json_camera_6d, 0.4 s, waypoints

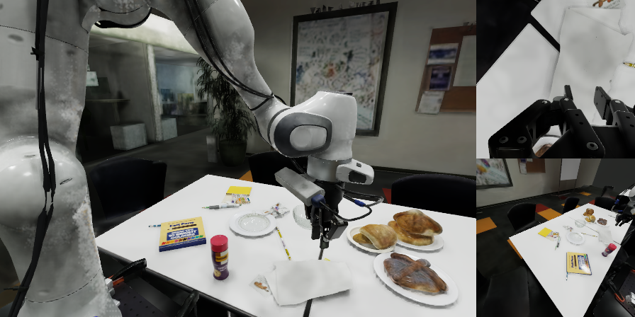R 199 197 571, 1 95 30, -26 -29 92, 33. Camera 522, -3 -96 -29
{"arm": {"position": [0.199, 0.197, 0.571], "rotation": [-0.965, 0.088, -0.247, -0.262, -0.287, 0.922], "gripper": 0.033}}

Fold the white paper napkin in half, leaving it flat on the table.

{"arm": {"position": [0.236, 0.239, 0.572], "rotation": [-0.997, 0.048, -0.068, -0.079, -0.280, 0.957], "gripper": 0.033}}
